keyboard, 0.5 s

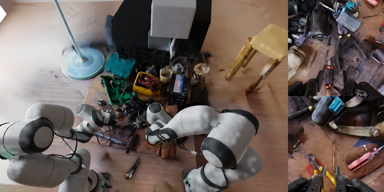R 54 1123 413, 0 100 -1, 73 1 69, 23. L -205 1126 469, 46 88 9, 43 -14 -89, 41. Camera 1187, 0 84 54, 100 1 0

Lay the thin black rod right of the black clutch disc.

R> a1 f14 x1
